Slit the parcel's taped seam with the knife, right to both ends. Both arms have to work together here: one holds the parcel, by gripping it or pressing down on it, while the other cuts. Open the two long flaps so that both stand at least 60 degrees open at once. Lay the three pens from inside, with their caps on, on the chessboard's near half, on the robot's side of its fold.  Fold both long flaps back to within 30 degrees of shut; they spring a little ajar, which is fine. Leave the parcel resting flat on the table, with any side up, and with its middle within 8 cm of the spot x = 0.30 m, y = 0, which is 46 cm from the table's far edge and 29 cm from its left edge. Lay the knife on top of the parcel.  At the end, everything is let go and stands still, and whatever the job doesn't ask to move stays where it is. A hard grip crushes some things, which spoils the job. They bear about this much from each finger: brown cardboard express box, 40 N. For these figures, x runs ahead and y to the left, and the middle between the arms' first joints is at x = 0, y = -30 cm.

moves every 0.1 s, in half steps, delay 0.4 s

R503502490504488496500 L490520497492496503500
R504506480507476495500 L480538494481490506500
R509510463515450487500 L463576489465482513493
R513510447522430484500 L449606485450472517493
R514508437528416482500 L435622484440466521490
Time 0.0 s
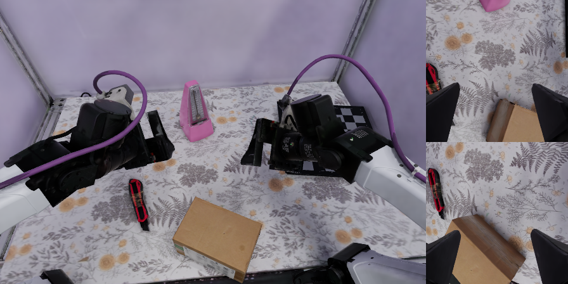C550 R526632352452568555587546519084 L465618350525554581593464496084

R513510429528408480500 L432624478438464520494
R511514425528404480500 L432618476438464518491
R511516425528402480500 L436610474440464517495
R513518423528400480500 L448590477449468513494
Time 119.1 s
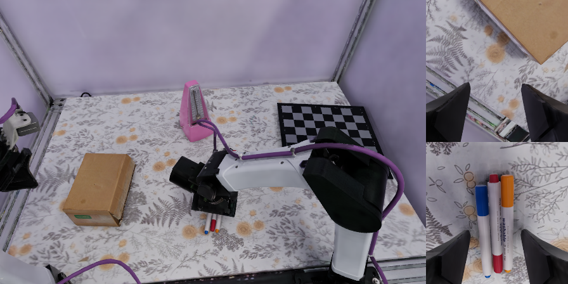C550 R502674341508590542599499483060 L393631342544581538568498427059

R500498500500500500492
R500498500500500500492
R500498500500500500492
R500498500500500500492
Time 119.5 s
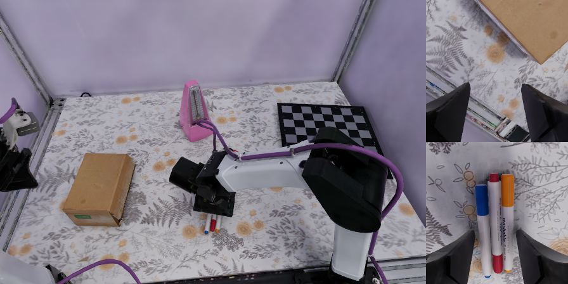C550 R501674341508590542599499483048 L393631342544581538568498427059

R500498500500500500492
R500498500500500500492
R500498500500500500495
R500498500500500500495
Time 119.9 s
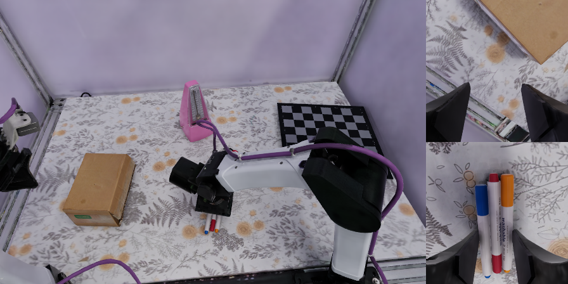C550 R501674341508590542599499483038 L393631342544581538568498427059

R500498500500500500506
hold
R500476500
R502454500
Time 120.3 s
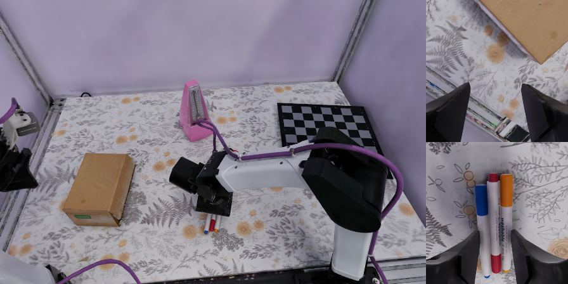C550 R501674341508590542599499483037 L393631342544581538568498427059

R506420503500496500500
R505390507502494502500
R534386523504478504500
R567398536502462504500
R610434550500444500500
R635470559498432496500
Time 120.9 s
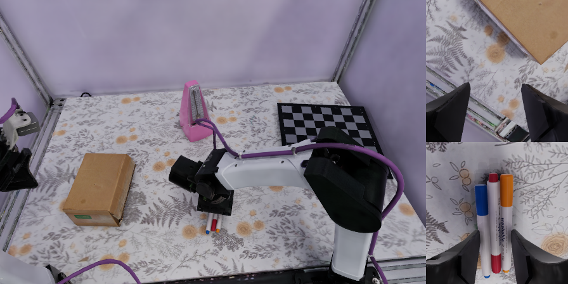C550 R502669340510591541599496484037 L393631342544581538568498427059

R633492561498420496500
R614492565500410500500
R602488570503404506500
R600484574505400509500
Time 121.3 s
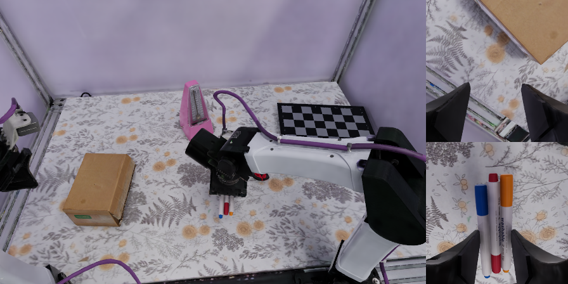C550 R516657347503590543600498499037 L393631342544581538568498427059

R600486574507396509500
R600486572509394509500
R598486571511394511500
R597486575509394511500
